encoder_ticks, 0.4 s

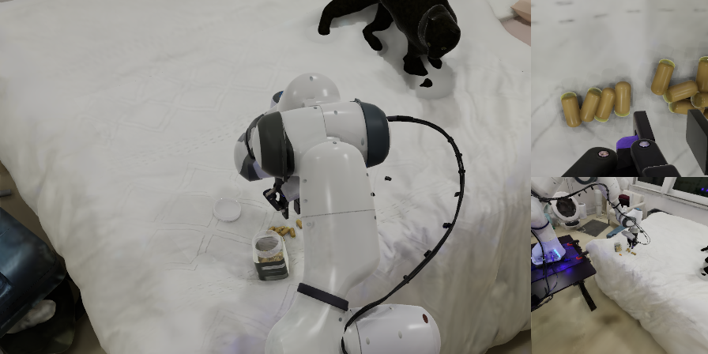R joints -16 48 -3 -98 -1 147 -21, 630 -216 69, 1 -4 -100, -6 100 -5, 27. Camera -607 420 1454, 67 -31 -68, -42 -91 0
1863,2592,2019,930,2036,3717,1806,27

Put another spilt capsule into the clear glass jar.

1849,2604,2036,954,2058,3691,1778,27
